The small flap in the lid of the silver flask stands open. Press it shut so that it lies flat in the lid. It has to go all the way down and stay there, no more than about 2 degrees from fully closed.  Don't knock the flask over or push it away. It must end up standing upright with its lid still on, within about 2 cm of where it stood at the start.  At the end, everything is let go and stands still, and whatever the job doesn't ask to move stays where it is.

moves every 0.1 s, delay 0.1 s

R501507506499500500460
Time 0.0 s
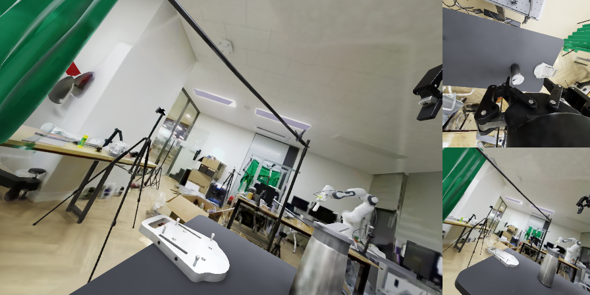C491 R585444311493599514400492505084e599372183

R501514512499500499460
R502524522498500499460
R503532530498500498460
R503532532498500498460
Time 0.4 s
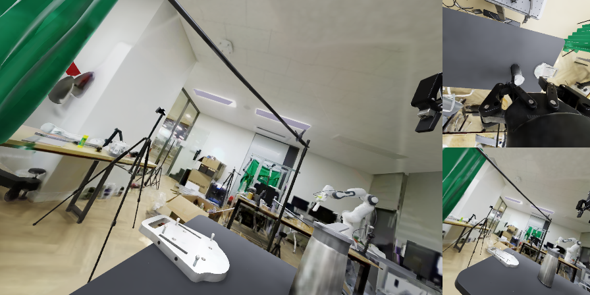C491 R585449314493599513400492505054e600371187

R504533535497500497460
R504532537497500497460
R504532540497500497465
R504533541497500497474
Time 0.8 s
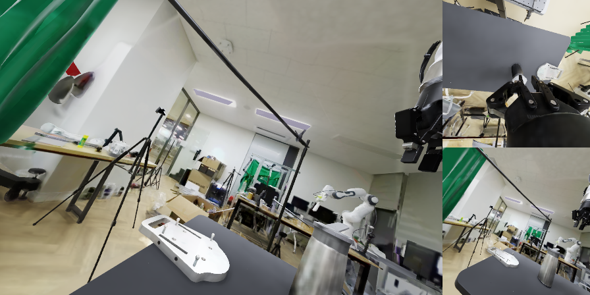C491 R586462323494599509400494504013e601371201

R505534542497501497483
R505534543497501497492
R505523533
R504523534
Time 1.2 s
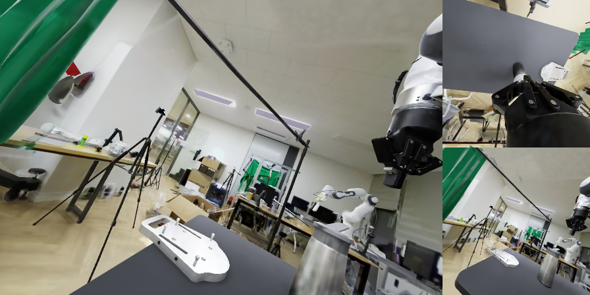C491 R587471332496600506400496504000e602372212

R505524535498501498500
R505529538498501498500
R504522531
R504523532498500498500
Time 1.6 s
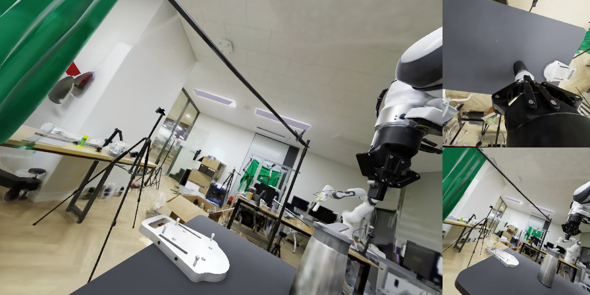C491 R588479339497600503400497504000e603375223

R504521530
R504520530
R504517526499501498500
R504515523
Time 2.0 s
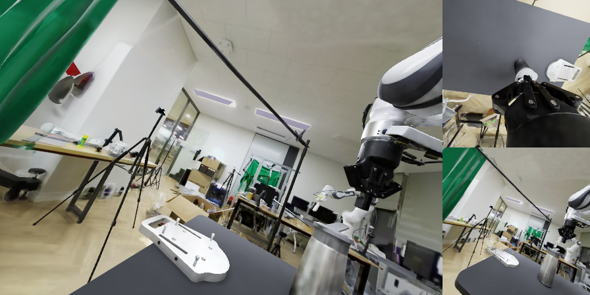C491 R588486345498600502400498504000e604379231

R503511521
R503509519
R503507517
R503506515500501498500
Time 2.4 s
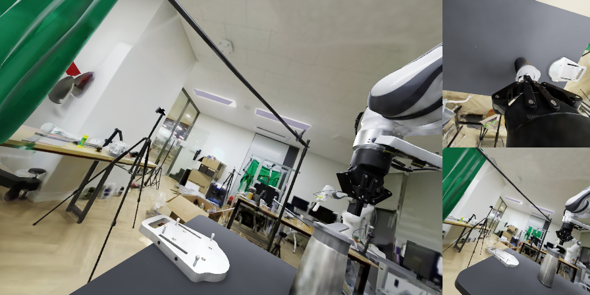C491 R589490349498600501400498504000e604382237

R503505513
R503505513
R502505512
R502504511
